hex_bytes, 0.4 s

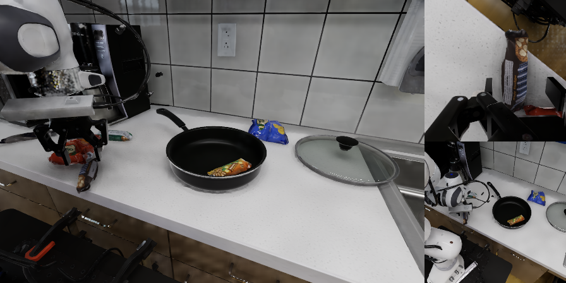R -311 285 428, 0 100 1, -95 0 -30, 64. Camera 347, 1 47 88, 100 -2 0

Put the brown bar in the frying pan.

7CD8059AE7FA80B799471
